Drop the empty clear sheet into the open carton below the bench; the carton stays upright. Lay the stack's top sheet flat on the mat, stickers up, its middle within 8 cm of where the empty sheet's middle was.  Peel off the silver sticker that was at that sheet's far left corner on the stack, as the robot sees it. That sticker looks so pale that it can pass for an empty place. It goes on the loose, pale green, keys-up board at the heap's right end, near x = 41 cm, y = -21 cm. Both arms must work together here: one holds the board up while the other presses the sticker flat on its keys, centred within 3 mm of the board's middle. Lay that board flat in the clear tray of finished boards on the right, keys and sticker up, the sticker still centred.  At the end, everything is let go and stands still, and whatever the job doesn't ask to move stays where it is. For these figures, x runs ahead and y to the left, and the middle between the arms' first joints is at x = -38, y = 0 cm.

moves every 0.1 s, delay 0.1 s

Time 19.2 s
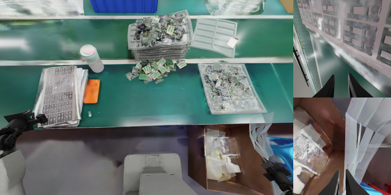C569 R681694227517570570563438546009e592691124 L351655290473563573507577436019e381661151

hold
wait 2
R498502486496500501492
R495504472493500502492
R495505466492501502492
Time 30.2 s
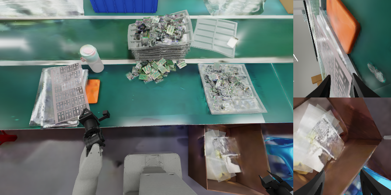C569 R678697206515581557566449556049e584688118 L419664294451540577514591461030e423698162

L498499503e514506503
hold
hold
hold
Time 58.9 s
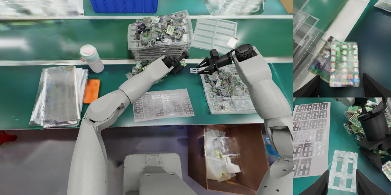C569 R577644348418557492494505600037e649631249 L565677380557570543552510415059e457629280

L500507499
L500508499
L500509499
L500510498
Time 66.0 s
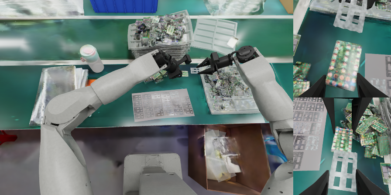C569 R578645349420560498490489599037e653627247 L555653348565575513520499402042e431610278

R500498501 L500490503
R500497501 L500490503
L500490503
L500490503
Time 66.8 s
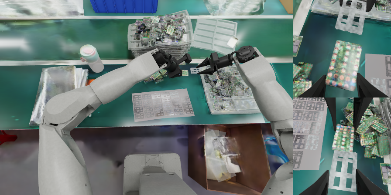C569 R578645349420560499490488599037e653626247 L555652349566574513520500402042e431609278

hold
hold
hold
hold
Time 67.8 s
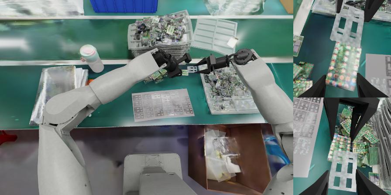C569 R571643349419557508487469594037e655627244 L554651349566574514520500402042e431609278

R481504497512498500500
R487504497507499500500
R489503498504499500500
R490504500503500499500
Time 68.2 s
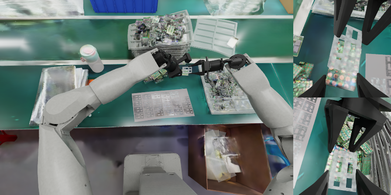C569 R565643348418555515486455588037e656628243 L554651349566574514520500402042e431609278

R490504500502500499500
R492504499
R494505499495500501500e493508505
R494507500490500501500e490509509
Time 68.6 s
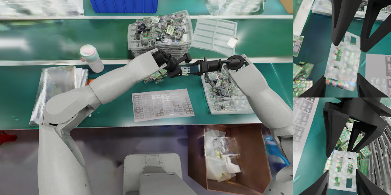C569 R562643348418555516485452587037e655629243 L554651349566574514520500402042e431609278

R494510500484501501500
R497509502482502501500
R499505502482501501500
R499502502482501501500
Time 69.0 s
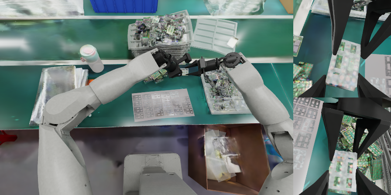C569 R561646348417556506487472595037e651631247 L555651348566574513520500402042e431609278

R498502502482502501500
R498503502482502501500
R498502502489501501500
R498501502496500500500
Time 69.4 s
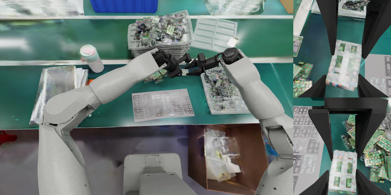C569 R561647348417555494489494599037e648631251 L555651348566574513520500402042e431609278

hold
hold
hold
hold
hold
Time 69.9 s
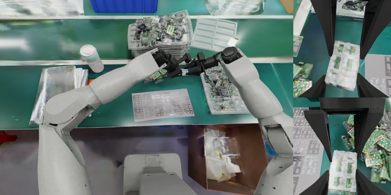C569 R561647348417555493489496599036e647631252 L555651348566574513520500402042e431609278

R500503499
R499506499
R499506499
R500508499
R500510499
R500510500
R500507500
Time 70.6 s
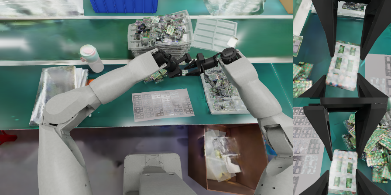C569 R561648348417555493489497599036e647631252 L554651348566574513520500402042e431609278

R499506499
R499506499
R500506499
R500506499
R500506499
R500505499
R500504499
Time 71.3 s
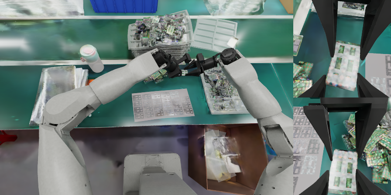C569 R561649348417555493489497599036e647631252 L554652349565574513520500402042e431609278

R500503500
R500503500
R500503500
R500502500
R500502500
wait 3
R500501500500500500514
R500501500500500500512
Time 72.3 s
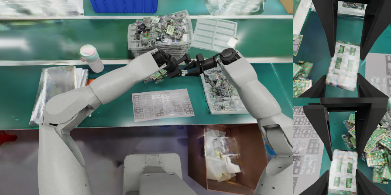C569 R561649348417555493490496599038e646632252 L554652348565575513520500402042e431609278

R500501499500500500508
R500501497
R500501498
R501502499
R501497498
R500492498
R501486498
R500480498
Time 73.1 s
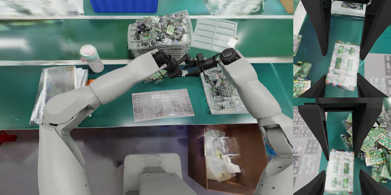C569 R561649349417555494491496599047e647631252 L555652348566574513519500402042e431609278

R499482499
R499487499 L498504500
R499489500 L496509498
R499489501 L497512497499500503490
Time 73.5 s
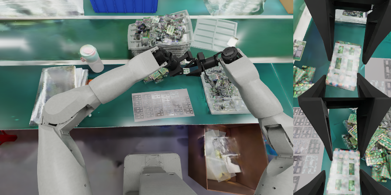C569 R561647348417556493490497599047e647630252 L556648349568572514519501402042e431609278

R499488501 L498509498
R499488501 L499505499
R499491500
R499493500
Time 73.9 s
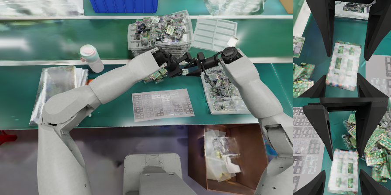C569 R561647348417556493490497599047e647630252 L555650349566574514520501402042e431609278

R500495500
R501498500
hold
hold
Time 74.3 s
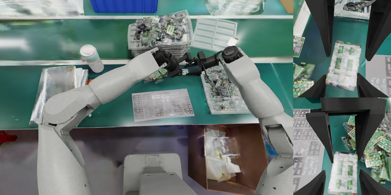C569 R561646348417555493490497599047e647630252 L555650349566574514520501402042e431609278

R497500501497505504462
R494500501494509508462
R495505500494510509475
R498513498493509507500
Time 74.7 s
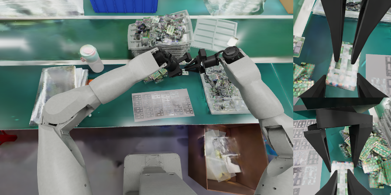C569 R558642349412548498497500600009e647631251 L555650349566574514520501402042e431609278

R500516498495506503500
R501516498
R501508500
R501507500
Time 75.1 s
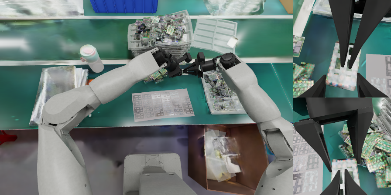C569 R558647348410544501504506600006e648635248 L555650349566574514520501402042e431609278

R501509500
R501510500
R502512501
R502513501
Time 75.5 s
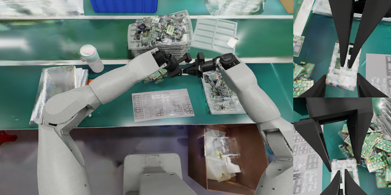C569 R558648348410544501504505600006e648635248 L554651349565574514520501402042e431609278

R501514500
R501512500
R502510501
R502509501 L500498500
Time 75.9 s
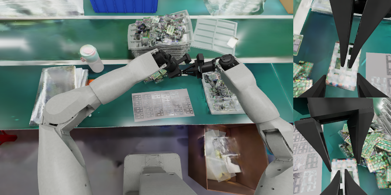C569 R558649348410543501503505600006e648636248 L554652349565575514520501402042e431609278

R502508501 L500498500
R502509501 L501498500
R503508501 L501498500
R502508501
R502508501
R502507500 L501498500
R501506500 L501498500
R501506500 L501497500
R501505500 L501497500
R501494500 L501497500
R501483500 L501498500
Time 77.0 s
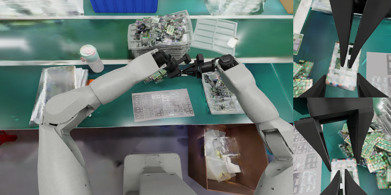C569 R557649348410543501503505600006e649636248 L554652349565575514520501402042e431609278

R515478499 L500498500
R528475498 L500500500
R530479499 L498504501
R534482498 L497508500
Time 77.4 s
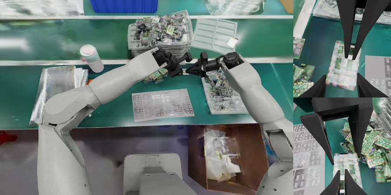C569 R561646347411545500503506600006e650634247 L555649349567573514519501402042e431609278

R534482494 L497508499
R536482492502500501500 L498506499
R524484495e509498489 L499504500
R524485493502501500500e510498486
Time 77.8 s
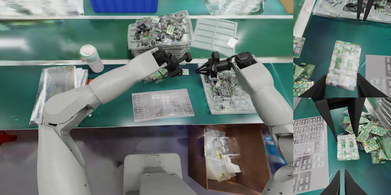C569 R577643346411546502505506600006e656631242 L555650349566574514520501402042e431609278

R526489487502501500500
R530494482501501499500
R525492487
R524488487501501500500
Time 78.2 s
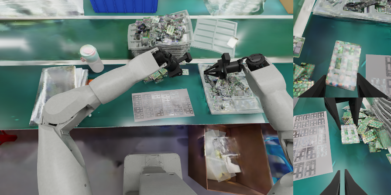C569 R588642343413548505508505600006e660629235 L555650349566574514520502402042e431609278

R525486485502501500500
R529488481502501499500
R524489487
R523488487501501500500 L512499490500500499490
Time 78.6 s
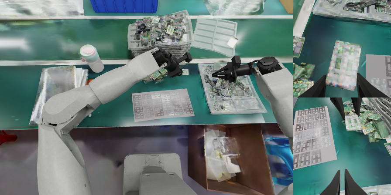C569 R598640338414550508511503599006e666626228 L555650349566574514520502402042e431609278

R523488485502501500500 L523498481500499498490
R528489482 L531498472499500497490
R524489486502501500500 L527498476
R525488489502502500500 L525499478499501498490
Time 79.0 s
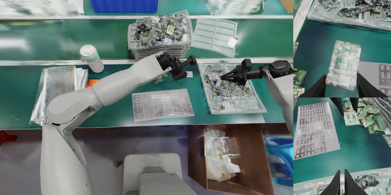C569 R608639333415551510513502599006e670623221 L562650343567573515521501402042e433611278

R527489488502503500500 L527497479e511499503
R530490486501503499500 L530497475499500497490e513498504
R523491488 L524498479
R524489490502502500500 L526494479
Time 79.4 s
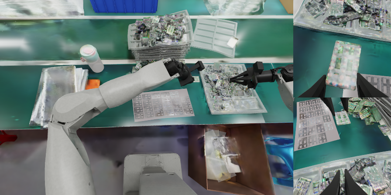C569 R618638330416553514518502598006e673620214 L569651337568572515523499403042e436612279

R527490491502504501500 L527494479501499498490
R532492489501505500500 L531495475500499497490
R526492491501504500500 L525501475499501498490e512493503
R526491494501504500500 L525502477499501499490e514488504
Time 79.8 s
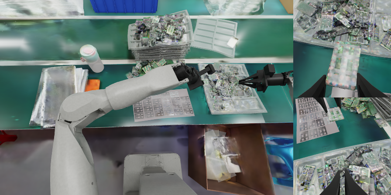C569 R630637326418554519523501597006e676616207 L581648328570569516523499403042e441614280

R528492494501504501500 L526496480501500499490
R532492493501505501500 L533485479501500496490
R525492494501504500500 L526493480500501497490
R526492494501504500500 L527501478e519495503
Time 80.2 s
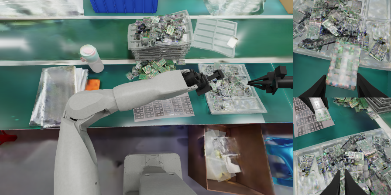C569 R642637324420555525530501595006e677613202 L590647321571568517524499403041e447613282

R528492494501505501500 L529504480499500499490e522495503
R532493493501506501500 L534501480
R525494494501504500500 L529492484
R526491494501504500500 L530497485500501498490
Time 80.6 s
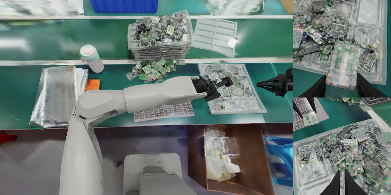C569 R653637322423555531537501593006e678611198 L601649314572568516523498403041e456613283

R527491495501505501500 L532503488
R531492494501505501500 L536505489e532501500
R524493495501504500500 L529504486e526497500
R525492495501504500500 L530503486
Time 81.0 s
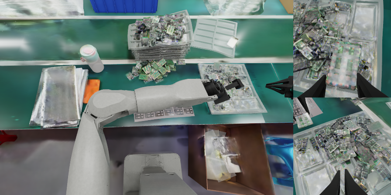C569 R665637320425556536544501590006e679609195 L612650311572567516524498403041e466614283

R527492494501505501500 L533501490
R533493494501506501500 L537503492
R524494495501504500500 L529502489
R525492495502504500500 L530505487
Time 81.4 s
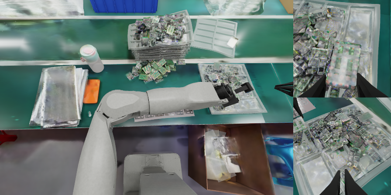C569 R677637319429557542551501586006e679608194 L623652308572567517524498403041e477614283

R527492494502504501500 L532507490
R534493493501506501500 L535508493
R523493496501504500500 L525506491
R522492496501503500500 L522508491
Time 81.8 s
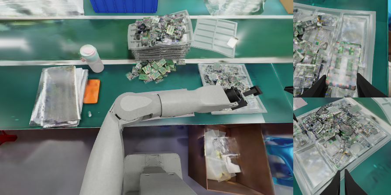C569 R689637316433557547558501582006e680607193 L635654305572567516524498403041e488616281

R523492496502504501500 L522510494
R527492497502505501500 L521512499
R522492498502504500500 L518511496
R510492500 L513504494e511510495
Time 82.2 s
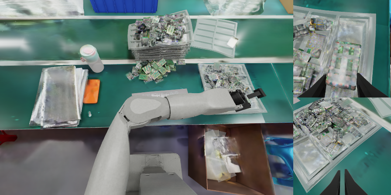C569 R700637314437558551563501578006e680607192 L642659304572567517524498403041e495618279

R499492502 L511505495e509512495
R494492503502498502500 L510508497
R494491503502498502500 L509509500
R494492503502498501500 L509507498
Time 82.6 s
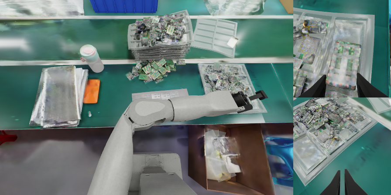C569 R702637313438559552564501576006e680607193 L646661303572567516524498403041e499621277

R495491503 L508504498
R497492502 L507504498
R498495501 L507505499e506509496
R499498501 L507505499e506511495
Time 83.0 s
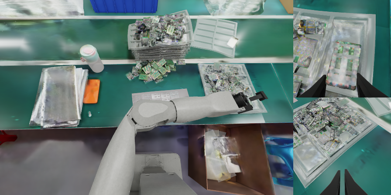C569 R702635314437558552564500577006e680608193 L648664303572567517524499403041e502622276

L506505497
L504502496
L502499498
hold
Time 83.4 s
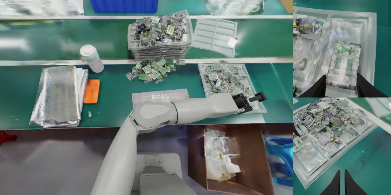C569 R701635314437557552563500577006e679608193 L650666302572567516524498403041e503625274

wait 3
L502501501
L503504502500500499490
L504505502
L504505501
